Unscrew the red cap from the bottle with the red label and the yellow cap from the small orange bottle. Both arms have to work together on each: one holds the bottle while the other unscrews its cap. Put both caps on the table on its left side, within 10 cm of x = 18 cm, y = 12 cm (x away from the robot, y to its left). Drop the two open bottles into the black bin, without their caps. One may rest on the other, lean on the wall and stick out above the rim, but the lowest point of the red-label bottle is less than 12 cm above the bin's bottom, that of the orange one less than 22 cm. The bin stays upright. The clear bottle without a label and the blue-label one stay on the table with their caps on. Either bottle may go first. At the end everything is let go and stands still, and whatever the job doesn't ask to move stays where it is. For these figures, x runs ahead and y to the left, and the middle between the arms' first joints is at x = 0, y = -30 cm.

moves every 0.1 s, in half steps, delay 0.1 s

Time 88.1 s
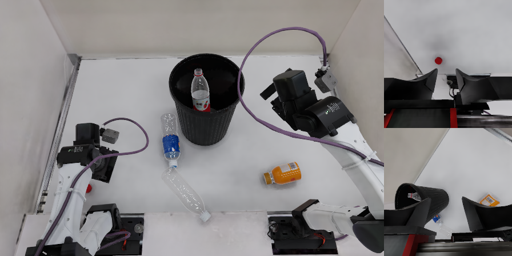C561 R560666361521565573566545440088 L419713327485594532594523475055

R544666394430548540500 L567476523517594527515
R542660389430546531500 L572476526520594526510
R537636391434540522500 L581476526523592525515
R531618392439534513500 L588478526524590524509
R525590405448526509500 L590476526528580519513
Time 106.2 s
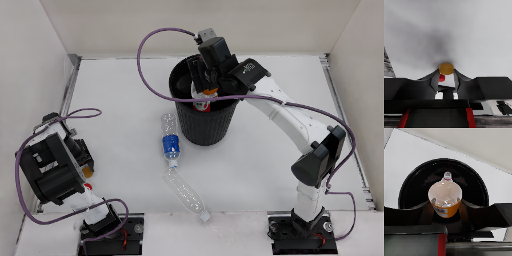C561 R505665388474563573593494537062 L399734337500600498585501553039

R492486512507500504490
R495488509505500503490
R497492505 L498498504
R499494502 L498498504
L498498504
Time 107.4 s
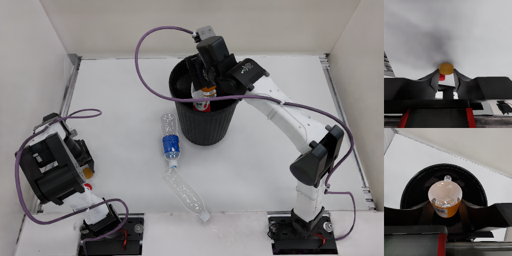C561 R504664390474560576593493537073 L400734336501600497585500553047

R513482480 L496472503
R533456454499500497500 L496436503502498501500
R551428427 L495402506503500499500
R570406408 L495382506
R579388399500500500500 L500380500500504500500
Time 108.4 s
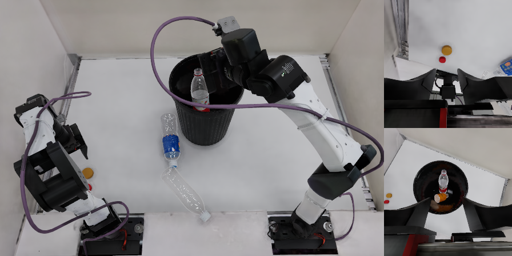C561 R516644374472557577592494538088 L399710338501600498585500553069

R526498471493504496500 L504472493499498502514
R524496476 L502480496501498503509
R522492480 L499482497
R518494482 L498486499
R518492482 L497486501
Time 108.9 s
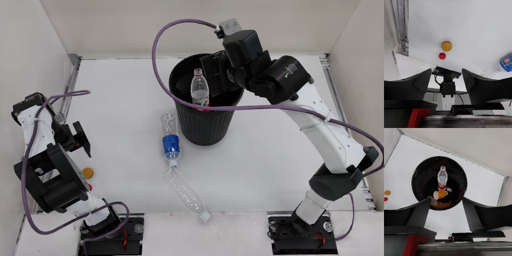C561 R517644372473559576592493538088 L399708337502600496585500553088

R517492484 L498486504
R515492483 L498486504
R515492485 L498486504
R511490488 L497490501
R506492492
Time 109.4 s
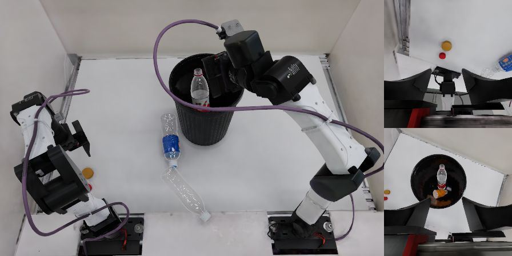C561 R519644371474560575593493537088 L399706337501600498584500554088

R502498496
R499504502
R496506503
R496506503
R498506504
R498506504
R496506503
R496506503
R498506504
R498506504
R498506504
R497506501
R497506501
R499506502
R499506502
R497506501
R497504501
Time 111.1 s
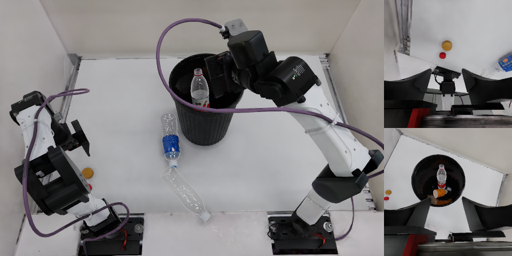C561 R520642370474560576593494537088 L399706337500600498584501554088

hold
hold
hold
hold
hold
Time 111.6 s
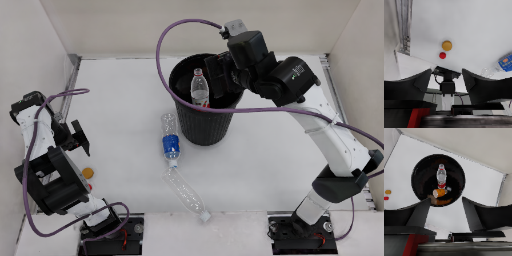C561 R520643370474560576593494537088 L399706337500600498584501554088

done
